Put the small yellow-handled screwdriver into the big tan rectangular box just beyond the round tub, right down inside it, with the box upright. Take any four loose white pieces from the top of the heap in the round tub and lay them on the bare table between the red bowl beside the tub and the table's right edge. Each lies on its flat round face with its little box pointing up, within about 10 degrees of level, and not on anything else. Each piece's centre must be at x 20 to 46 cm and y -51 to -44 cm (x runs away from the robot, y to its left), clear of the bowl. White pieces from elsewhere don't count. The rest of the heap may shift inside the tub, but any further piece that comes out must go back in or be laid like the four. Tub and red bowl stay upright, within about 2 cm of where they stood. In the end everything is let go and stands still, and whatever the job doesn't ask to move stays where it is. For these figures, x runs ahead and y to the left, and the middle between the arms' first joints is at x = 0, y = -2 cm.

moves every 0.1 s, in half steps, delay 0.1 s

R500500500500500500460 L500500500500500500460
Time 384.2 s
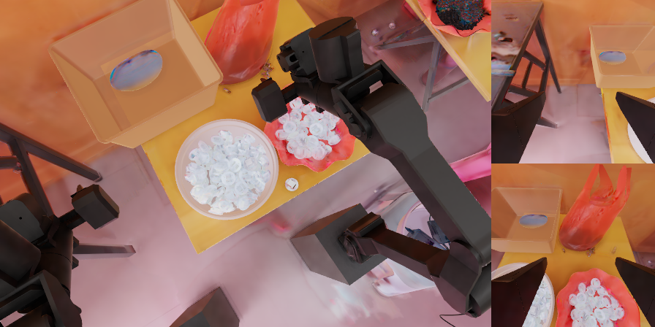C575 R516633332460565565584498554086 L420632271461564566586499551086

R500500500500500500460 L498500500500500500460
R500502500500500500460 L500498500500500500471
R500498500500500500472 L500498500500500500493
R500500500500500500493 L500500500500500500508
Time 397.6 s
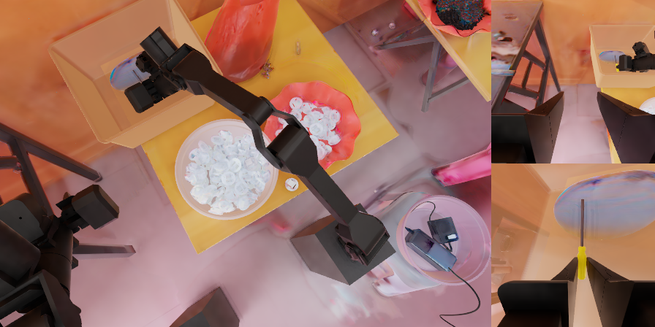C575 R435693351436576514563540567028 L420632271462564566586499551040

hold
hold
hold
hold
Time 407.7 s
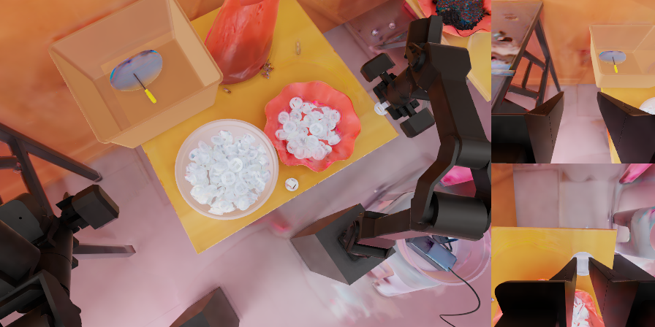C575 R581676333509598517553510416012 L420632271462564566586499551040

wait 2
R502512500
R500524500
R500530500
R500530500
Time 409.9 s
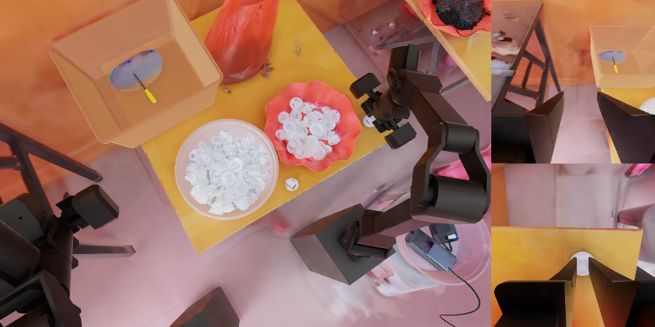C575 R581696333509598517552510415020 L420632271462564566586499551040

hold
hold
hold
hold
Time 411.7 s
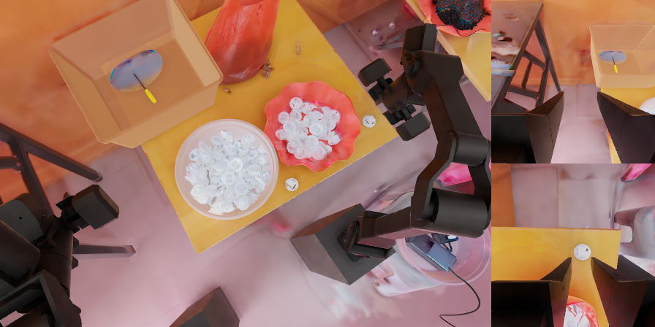C575 R581681333508598517552510415024 L420632271462564566586499551040

R500468502
R500482500
R500494498
hold
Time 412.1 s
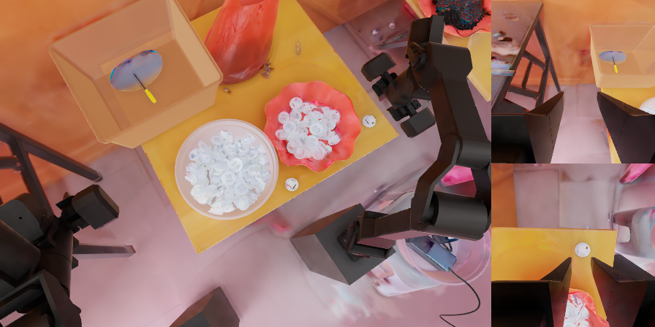C575 R582676333508598517552511415024 L420632271462564566586499551040

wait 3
R492498501
R469496505500500502500
R437492506499500506500
R409488504501500510500
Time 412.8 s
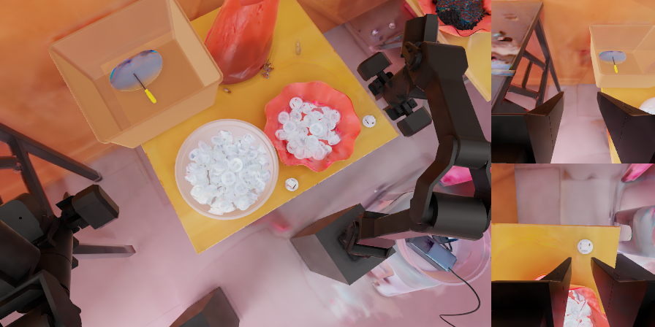C575 R576675334507598517553511416024 L420632271462564566586499551040

R388484498501498512500
R371482488499498514500
R360480475497500516500
R357480459495500516500
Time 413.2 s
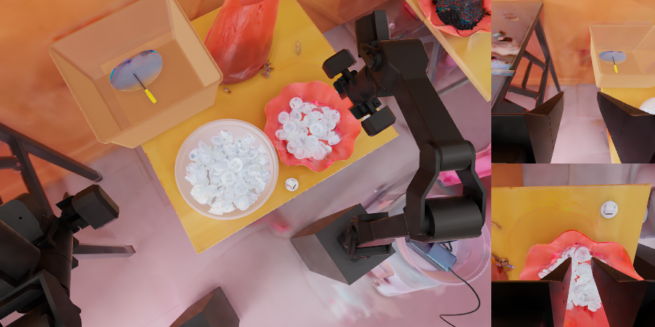C575 R550672331498599516553515416024 L420632271462564566586499551040

R362478447493498513500
R373478438491498513500
R388480429491500511500
R406482429491500509500
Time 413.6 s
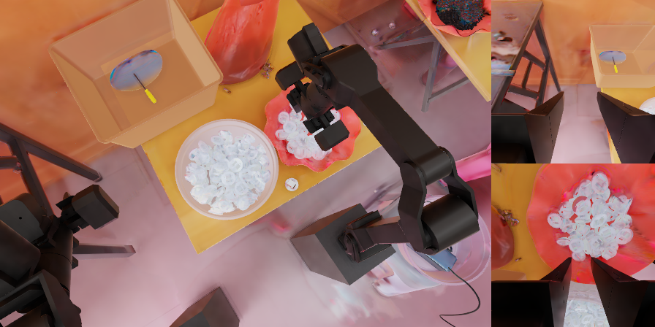C575 R525668319489599511552515416024 L420632271462564566586499551040

R426484437493500507500
R449488449494500503500
R471492469
R489498487
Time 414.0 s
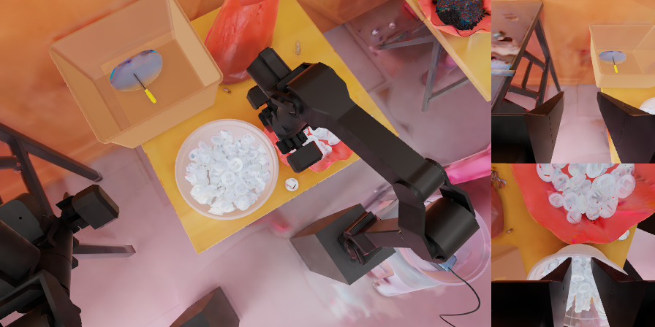C575 R513665308487599507552512415024 L420632271462564566586499551040

hold
hold
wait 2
R487506493496502502500
R455518470488502501500
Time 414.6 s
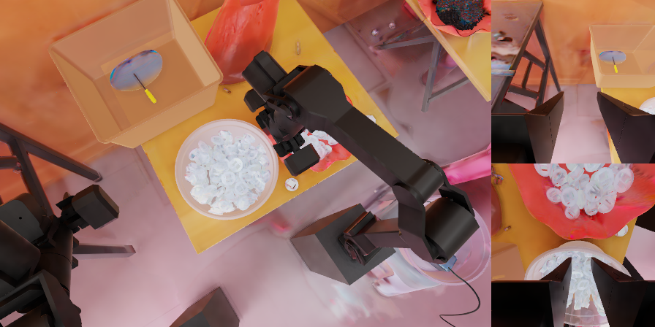C575 R513665308487599506552512415024 L420632271462564566586499551040

R417532438478504498500
R398542408472506493500
R401548394471508489500
R421544398477508490500
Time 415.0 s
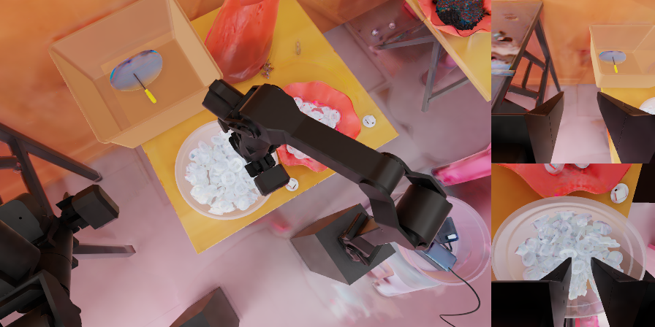C575 R495673291491599490549495413024 L420632271462564566586499551040

R452528431485506493500
R481510472494502495500
R494502495
hold
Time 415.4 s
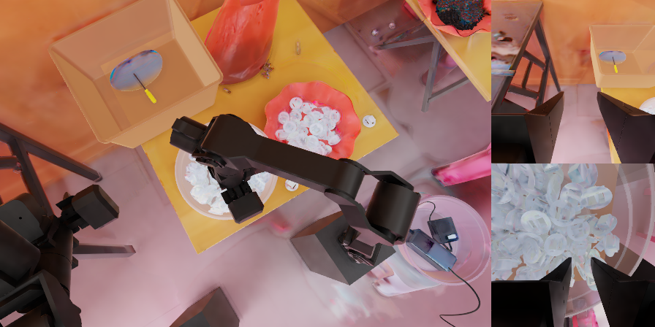C575 R489677282495598483546487412024 L420632271462564566586499551040

hold
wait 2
R498510498504502500500
R499522494506506497500
R501532492509506495500
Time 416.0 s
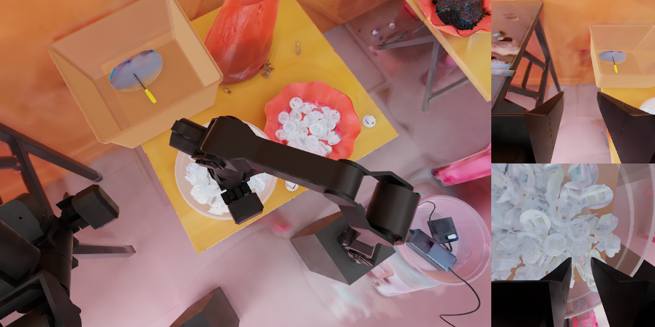C575 R489679282496599486545489411024 L420632271462564566586499551040

R501530494508506497500
R500526496506504499500
R500520498
R500516498
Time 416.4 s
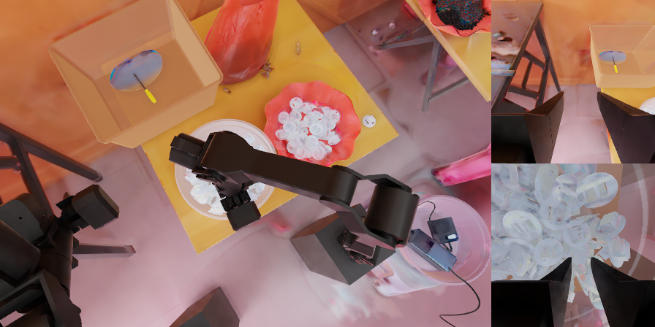C575 R489684281497599490542492409024 L420632271462564566586499551040

R500514498
R500508498500500500483
R500502498498500498483
R500500498498500498493
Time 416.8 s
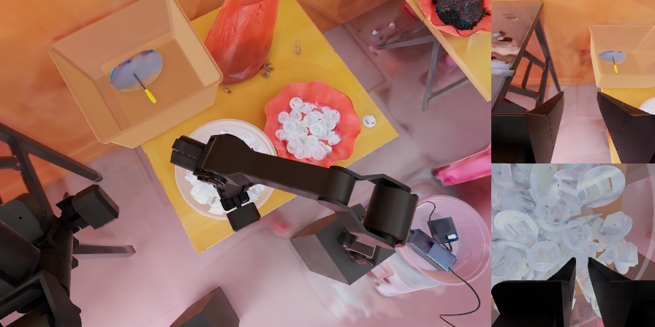C575 R489686281497599490542492410012 L420632271462564566586499551040

R500500500500500500495
R500502500500500500495
R502502500500500500495
R502488498
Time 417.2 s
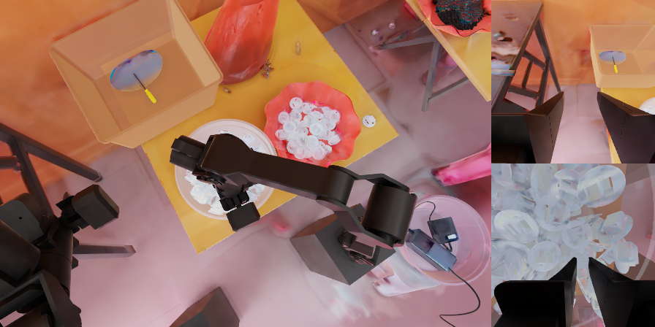C575 R489686281497599490542492410012 L420632271462564566586499551040

R502476498
R498470500
R500470500
R500470502
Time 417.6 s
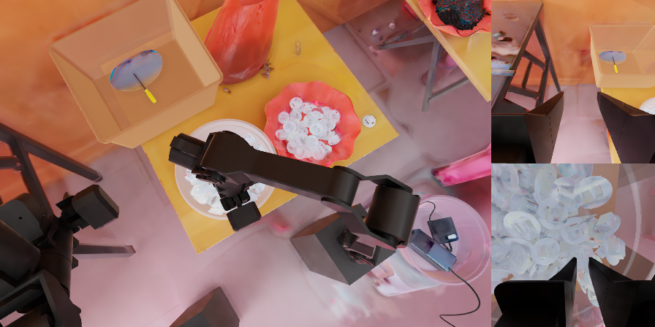C575 R489681280497599490542492410012 L420632271462564566586499551040

R502470500
R502470500
R502470502
R502468502
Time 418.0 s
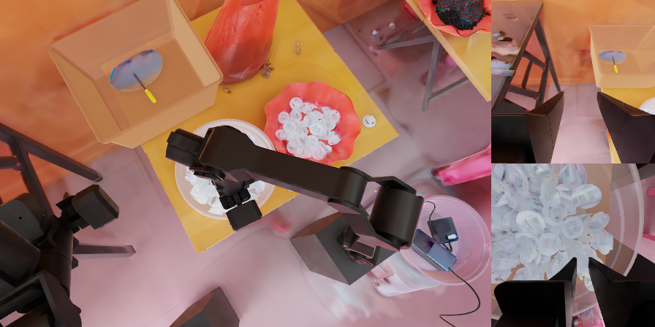C575 R489675280497599490542492409012 L420632271462564566586499551040

R502468500
R502474498
R500474500
R500470500
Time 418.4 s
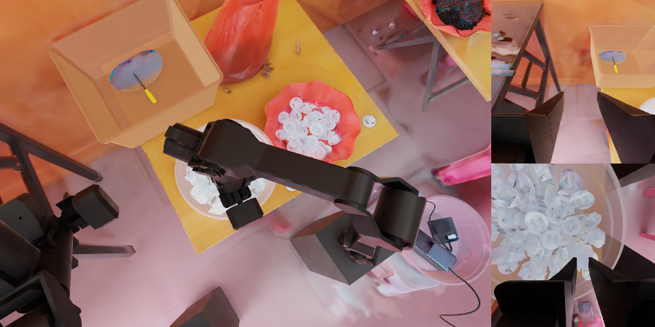C575 R489670281497599490542492409012 L420632271462564566586499551040

R500468500
R500470500
R500470500
R500472500
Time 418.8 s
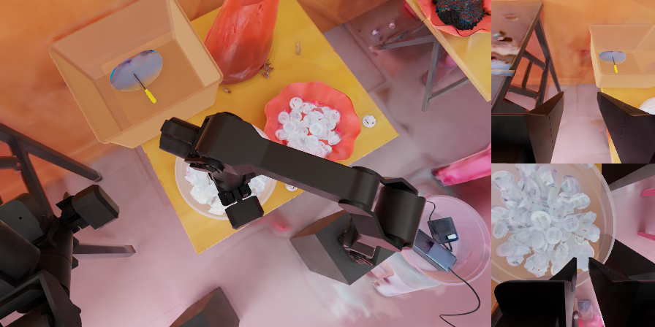C575 R489664281497599490542492409012 L420632271462564566586499551040

R500482500
R502494502
hold
hold
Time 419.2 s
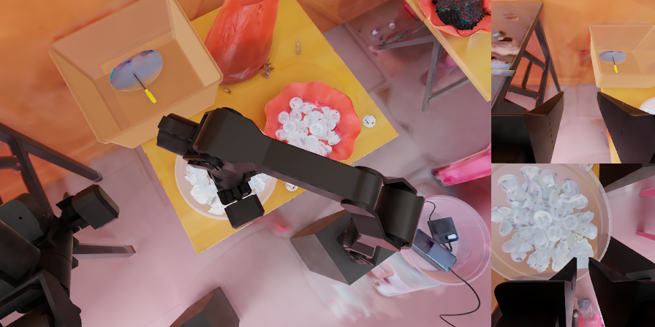C575 R489661281497599490542492409012 L420632271462564566586499551040

R502502504
R504502520500502500490
R510506543498504500490
R520508564498508500490
R533510581498510500490
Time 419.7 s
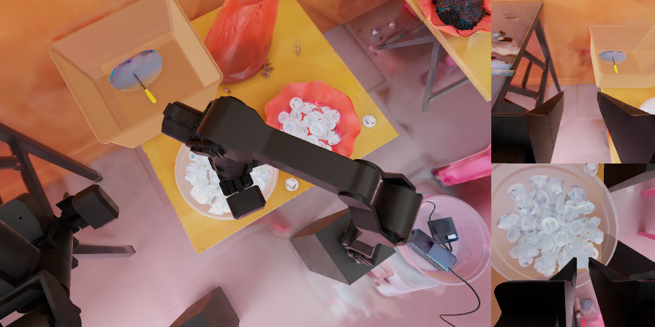C575 R491662286497599490540491409012 L420632271462564566586499551040

R543512594498510500490
R556516606498512502490
R572518611496514502490
R588518613496516502490
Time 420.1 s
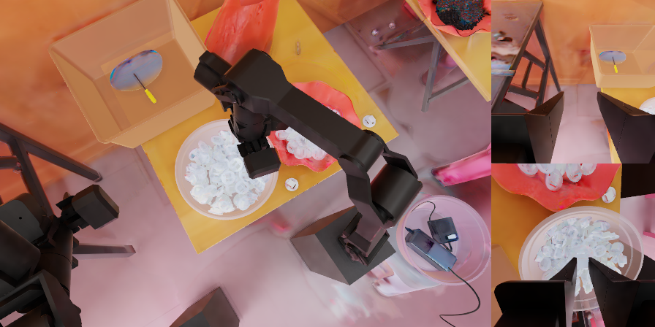C575 R503665309495599488531490405012 L420632271462564566586499551040

R602518608496516504490
R615522601496516504490
R626522590497516506490
R635522579497516506490
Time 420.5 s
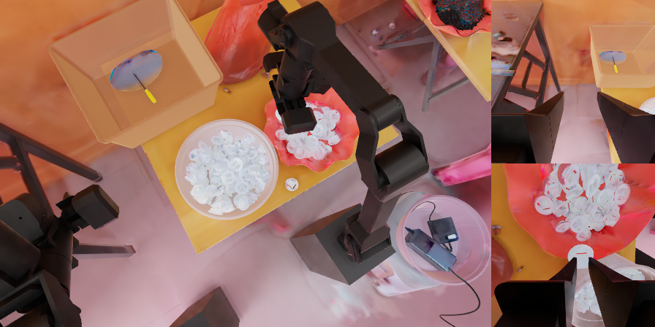C575 R522669328492599486521488403012 L420632271462564566586499551040

R639520565499516506490
R636520551499514506490
R631518536499514506490
R618516523499512506490
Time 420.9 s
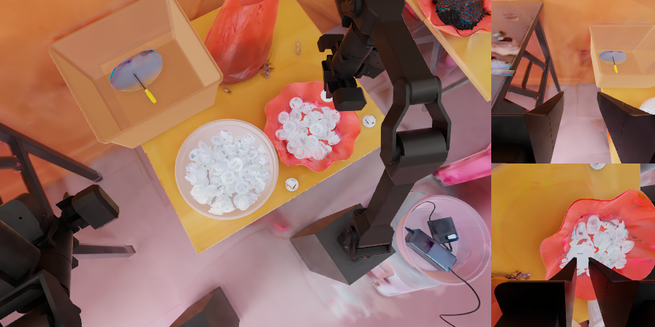C575 R550673340486598486511487401012 L420632271462564566586499551040

R605514514501510506490
R586512506502508504490
R562508502502506502490
R536506501
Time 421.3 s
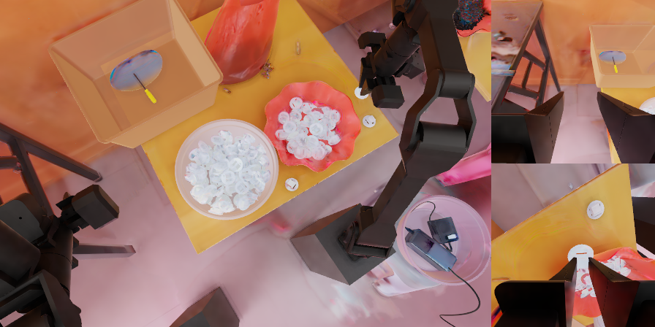C575 R571676342481597487504488401012 L420632271462564566586499551040

R514502501
hold
hold
hold
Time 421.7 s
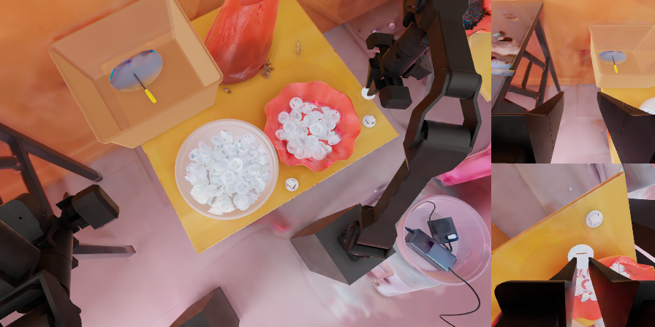C575 R573676342481597487504488401012 L420632271462564566586499551040

hold
R500512502
R500522502
R498530500
R500530500
R500532498
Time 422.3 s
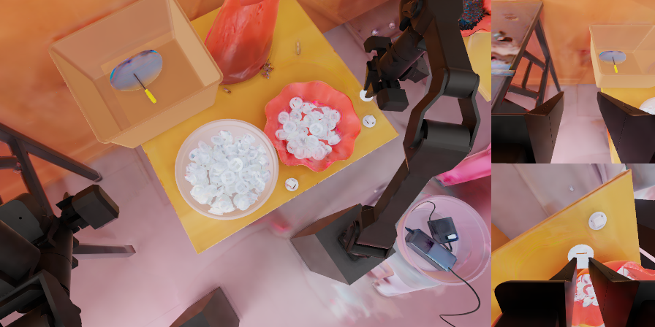C575 R572681343481597488504488401012 L420632271462564566586499551040

R498524500
R500522500
R500526500
R500532498
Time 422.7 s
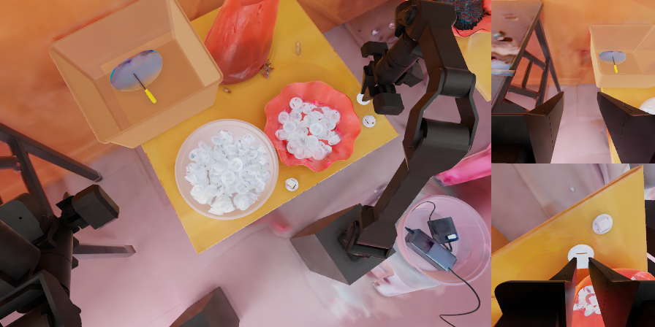C575 R572686342481597487504488401012 L420632271462564566586499551040

R500532500
R500530500
R500530500
R500522500
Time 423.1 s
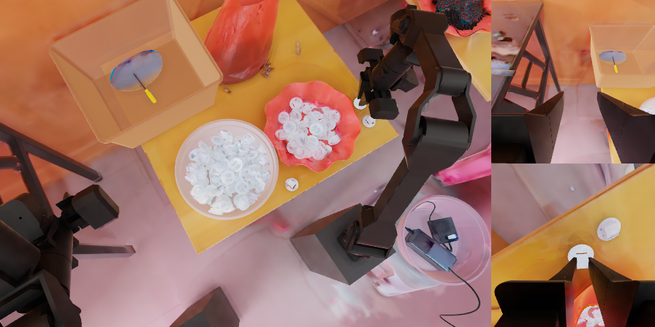C575 R572692343481597488504488401012 L420632271462564566586499551040

R500516500
R500514500
R500514500
R500514500
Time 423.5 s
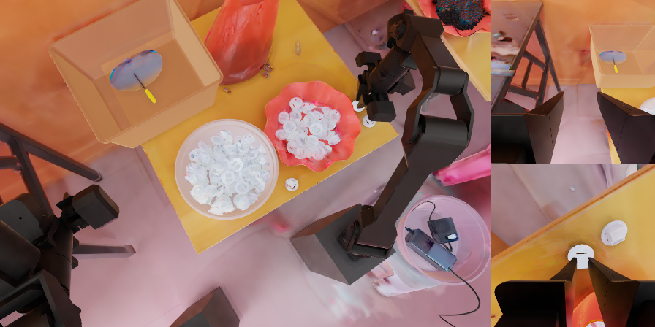C575 R572695343481597487504488401012 L420632271462564566586499551040

R500508498500502502514
R498502498500500502514
R500500500500500500513
hold
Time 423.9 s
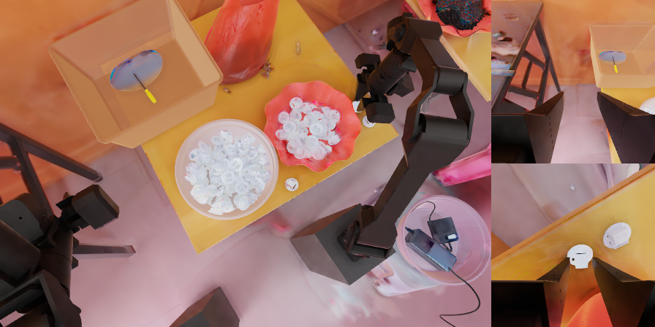C575 R573696342480597488504488401027 L420632271462564566586499551040

hold
hold
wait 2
R500488500
R500476500
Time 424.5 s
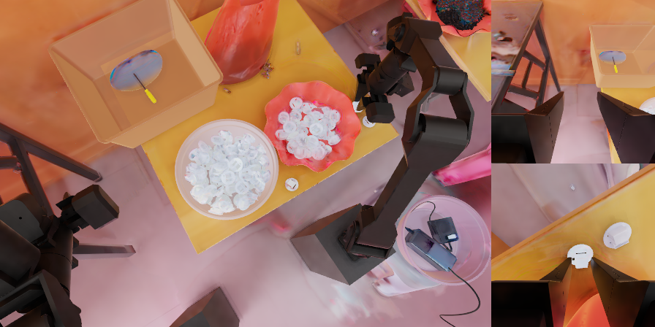C575 R573696343480597488504489401024 L420632271462564566586499551040

R502470500
R502470500
R500470500
R498470498
